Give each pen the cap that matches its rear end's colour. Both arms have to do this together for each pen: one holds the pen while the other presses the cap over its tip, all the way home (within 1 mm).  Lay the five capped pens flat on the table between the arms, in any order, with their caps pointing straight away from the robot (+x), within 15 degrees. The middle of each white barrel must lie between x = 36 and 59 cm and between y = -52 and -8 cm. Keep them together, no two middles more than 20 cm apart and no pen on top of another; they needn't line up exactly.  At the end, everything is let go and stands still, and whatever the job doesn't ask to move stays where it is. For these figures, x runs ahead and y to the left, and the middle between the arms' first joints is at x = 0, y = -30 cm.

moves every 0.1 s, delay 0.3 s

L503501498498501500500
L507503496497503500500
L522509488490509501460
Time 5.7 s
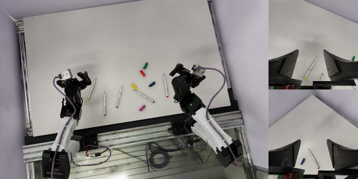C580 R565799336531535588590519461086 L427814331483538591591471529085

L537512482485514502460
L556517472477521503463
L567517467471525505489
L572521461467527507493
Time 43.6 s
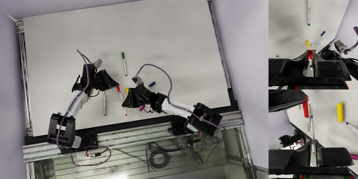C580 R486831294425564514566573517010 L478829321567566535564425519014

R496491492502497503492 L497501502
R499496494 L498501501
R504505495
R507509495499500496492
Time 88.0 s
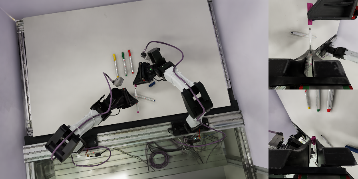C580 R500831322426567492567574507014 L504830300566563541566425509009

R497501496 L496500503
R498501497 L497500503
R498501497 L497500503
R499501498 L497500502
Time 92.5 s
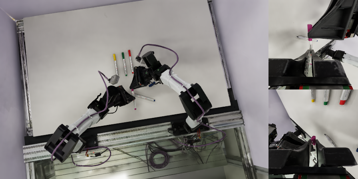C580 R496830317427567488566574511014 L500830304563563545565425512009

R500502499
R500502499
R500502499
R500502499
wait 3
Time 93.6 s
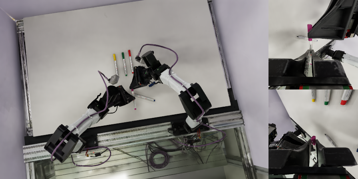C580 R495831317427567487566574511014 L500830304563563545566426513009

L500503499
R498498502 L499505497
R498498502 L499505497
R498498502 L499505497
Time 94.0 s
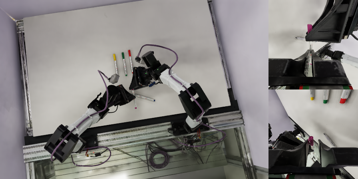C580 R496831316428568485566574513028 L500829305563562546565425512009

R500496503 L499505497
R503495503 L499505497
R515488505 L497506498498500502491
R527481507 L496506500498500503491
R535478506502498498500 L487507511498500508491
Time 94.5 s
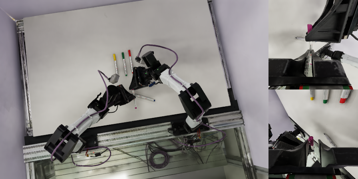C580 R496831316428568485567574512028 L500828305563562546565425512009

R536477503505493496500 L479507522498499513491
R527486492511481489508 L465509541497499523491
R521495484517471483508 L456511551496500530491
R520504476526461477506 L446516556494501537491
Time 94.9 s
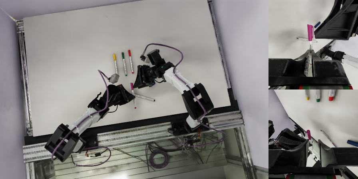C580 R505829318430570486569572509028 L498830308560565546567427514009

R523513470532454474500 L438522554492501541491
R527518470539450475500 L434526548490502544491
R529516476545448480500 L432525545489502544491
R529512483545451488500 L438522536489503540491
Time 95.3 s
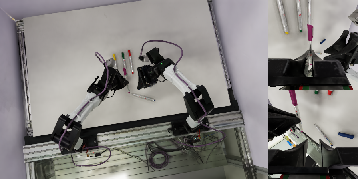C580 R509830313448583481572555543036 L486830331540577550583446517009

R524510490543454493500 L443517528489503536491
R514507502535466498500 L456515510489503528491
R506504509527475501500 L467513498490503521491
R499500513518486502500 L477519486489502515491
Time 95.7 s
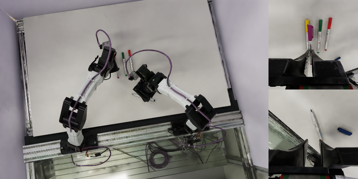C580 R517835301469595493544521587036 L471835350511588546596478519009

R497498513512492503500 L483523483488502511491
R495496510508495503500 L489524485489501509491
R496496506506496502500 L491522487490501507491
R497496504505497502500 L492513489493501506491
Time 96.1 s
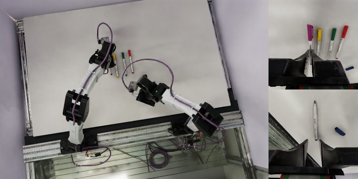C580 R520837302470595504527504596036 L464840352499591541598493519009

R497496504504498502500 L493505491495501505491
R497496503504498502500 L494500492496501504523
R498497501 L494500492496500504523
L494490494498500503520
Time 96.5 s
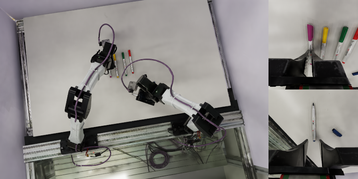C580 R519836303469595506525502597036 L463846350496593536598497519009

L495479496501500502500
L497466499504500500500
L498453502508500499500
L499453503508500498500
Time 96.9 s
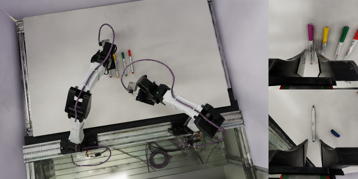C580 R518835303467594508523500597036 L463846350496593535598497519031

L499458503507500499500
L498471500504500500500
L497483497
L496488494
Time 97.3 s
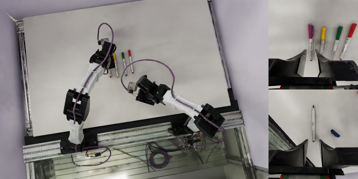C580 R518836303467594508523500597036 L464837352497591541598494519031

L496488495
L496488495
L497488496
L498488498
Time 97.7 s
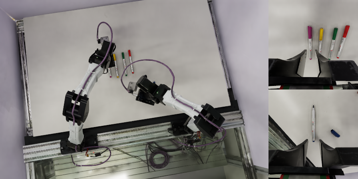C580 R518836303467594508523500597036 L463837352497591541598494519031

L499491500
L500496501
hold
L501502500
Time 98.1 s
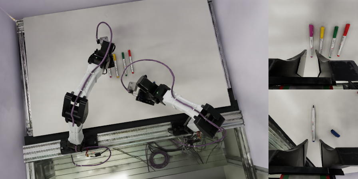C580 R518836303467594508523500597036 L463833351496591542598495519031

L500502501
L500503501
L500502501
L501502500
L501502500
L500502500
L500502500
L500502500
R495505501499501500490 L501502500
R490509502499502500490 L501502500
R481517503500503500492 L500502500
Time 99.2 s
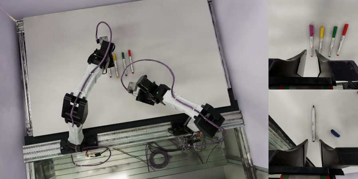C580 R518836303467594508523500597036 L463833351496591542598495519031

R473522505500503500500 L500502500
R475522506501503501500 L500502500
R479518508501503502500 L500502500
R484511509503503504500 L500502500
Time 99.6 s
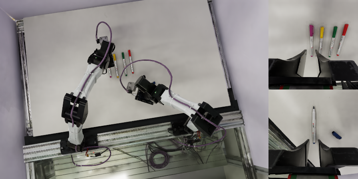C580 R516840303470595507523501597026 L463833351496591542598495519031

R487508508503502504500 L500502500
R492510505502502503500 L501502500
R496513502 L500502500
R498512501 L500502500
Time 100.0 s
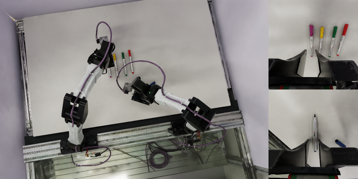C580 R512845304469595508525500597026 L463833351496591542598495519031

R498513500
R498513500
R498513500 L500502500
R498513500500500500475
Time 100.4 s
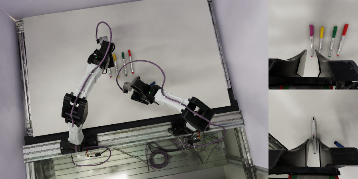C580 R512846304468594509526500596026 L463833351496591542598495519031

R499513500500500500475
R499513498499499500485 L500502500
R501513497498499499492 L500502499
R501513497498499499492 L500502499
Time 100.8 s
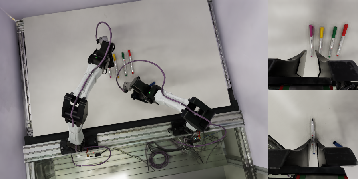C580 R511846305467594511527498596009 L463833351497591542598495519031

R501513497498500499492 L500502499
R501512497 L500502499
R501511497 L500502499
R501504497 L500502499
R501497497
R501492497
R501488497
R501477497
R500466498
R504461503500503501492 L501501499
R510462507500506502492 L501501499500501500500
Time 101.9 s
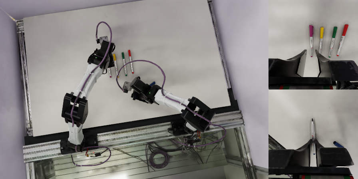C580 R513845304470595509527499596009 L463833351497591542598495519031

R533470512500516502492 L511501495500506500500
R553476518499525501492 L520501491499511500500
R571478523499533500492 L542501483498521501500
R582482522498537499492 L562500476498530501500
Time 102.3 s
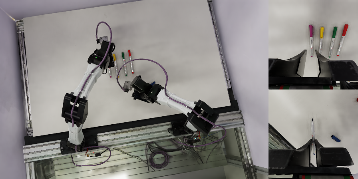C580 R514837305469594510528499596009 L463833351496591542598495518031

R586484521497538498492 L579501468497539501500
R587486520497538498492 L586501466496543501500
R586487518497537498492 L587497467497545502500
R584487516497536498492 L585495467497545502500
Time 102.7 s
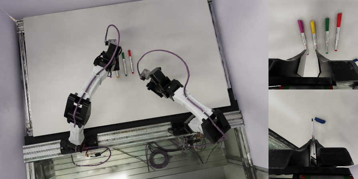C580 R537829315472593523562499578009 L477835345504592540600498495031

R573488513497531499492 L581495464497545503500
R563487513498525499492 L578496462496545504500
R540486512500515500492 L565497465496539504500
R523487511501508500492 L554497468496534504500
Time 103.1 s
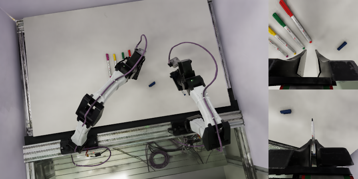C580 R561826321484594530587500548009 L502837337517592534591499458031

R509492506 L530497475496524504500
R503494504 L515495483497516503500
R502494504 L503494488497509503500
R502493505 L501493492498505501500
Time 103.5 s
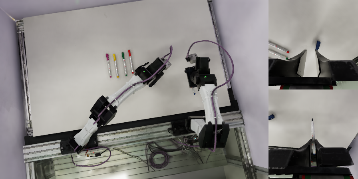C580 R575824323491594532596499529009 L526838328526593524566501425031

R502493505 L501492495498503500500
R502493505 L502493494498503500500
R501494505 L502493494498502500500
R501497503 L502493495
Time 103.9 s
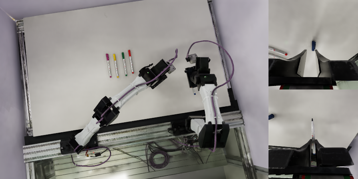C580 R575824323491594532595499530009 L526838327525594522562502421031

L503494495
L502496496
L502498496
L502499498
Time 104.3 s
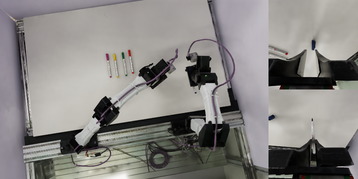C580 R576823325491594532595499530009 L526837326525594521561501421031

hold
hold
hold
hold
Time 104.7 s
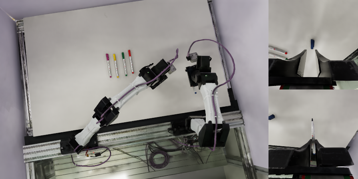C580 R576823325490594532595499531009 L527836325526595520561500420031

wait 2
R498500499499500502492 L502506501501501499500
R497501497498500504492 L505512502
R492504490496500513492 L508521503500502499500
R488507483493501522492 L509530503
R484509477491500528492 L507531502
R478512472489499532492 L506525502
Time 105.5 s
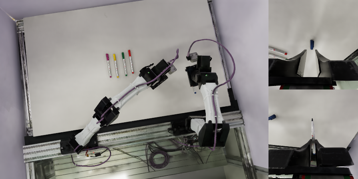C580 R575823324487594531595503530009 L527837326526594520560500420031

R477512473490497527492 L505517501
R478511475492496522492 L504515501
R482507482495496514492 L503517500
R486505486496497509492 L502518500
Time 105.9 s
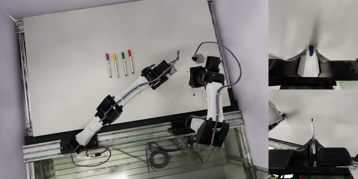C580 R573824320466590527593528525009 L529845326525595518559500419031

R490505488496498506492 L502517500
R492506488496498505492 L501518499
R493507488496498504492 L500518499
R493507488496498504492 L500518499
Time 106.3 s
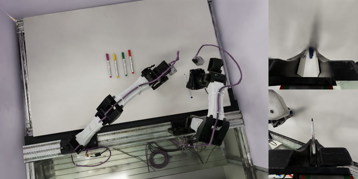C580 R571825319457587525589537526009 L529846326527595519559500419031

R495506490496499503492 L500518499
R497503493497500502492 L499518499
R498501497 L499518498500500501469
L499518498500500501469
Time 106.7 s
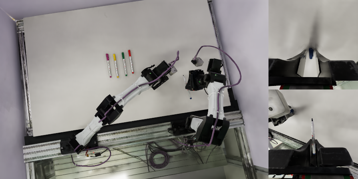C580 R569826317454586522588540527009 L530846326527594519559500419031

L498518498500500502481
L496518498500500502487
L496518498499500502487
L496518498499500502487
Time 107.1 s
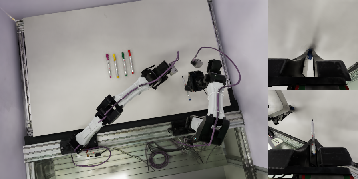C580 R569826316453586521587541526009 L530846327528594520559499419013

L496517498
L496515498
L496507498
L496499498
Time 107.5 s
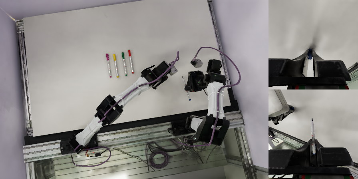C580 R569826316453586521587541526009 L530846327529594520559499419013

L496493498
L496488498
L496477498
L497467499
L489465499498495499490
L480469498495490497490
R499500500 L455479495487476491490
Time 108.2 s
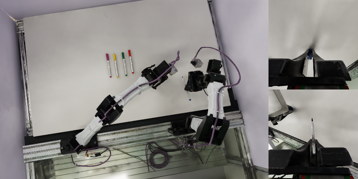C580 R569826316453586521587541526009 L530843327528594519559499419013

R497500499 L438474496482463483490
R482501494500499502492 L424465504483449472490
R467501491500499504492 L427456516488440463490
R444502485499498507492 L433457518495437456490
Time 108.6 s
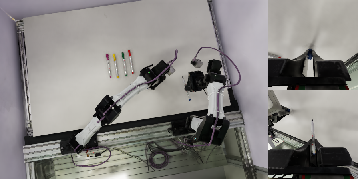C580 R569826316453586521588541525009 L523844322525596512565493424013

R429501483499500510492 L439461518499437453490
R419500483498502513492 L447465518504442454490
R415499484497505514492 L453466520509447456490
R413498488497507515492 L475465520512461464490
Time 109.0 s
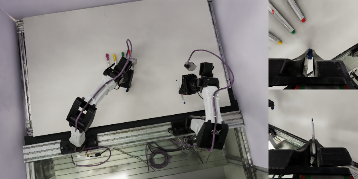C580 R555828309450585516585545529009 L487840320541589518591461485013

R412498490497508515492 L492465518513474471490
R411497494498509515492 L511466515512488480490
R410496497499510515492 L518471510510496486490
R408497498500511515492 L516477506507499490490
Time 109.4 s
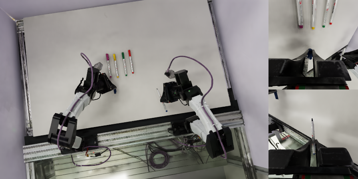C580 R530829297440579507577556530009 L473838320551574543573436523013

R406496498501511516492 L514481502506501493490
R413494502502511516492 L508484501505500494490
R419490508503512516492 L505486502504500495490
R437482520505512516492 L503486502504500496490
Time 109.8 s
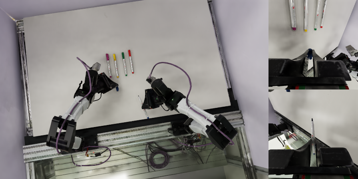C580 R509832290434575503573563527009 L476834322556568548567429522013

R450476528506512515492 L503486502504500496490
R467476531507511513492 L503486502504499496490
R477480529507509509492 L502487502503499497490
R483484524506507507492 L502491502502499498490
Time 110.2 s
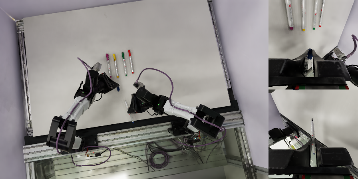C580 R492835286430571503570568520009 L477834322557567548566428521013

R485486521506505506492 L501496501
R485487520506505506492
R485488519506504505492
R486488518506504505492
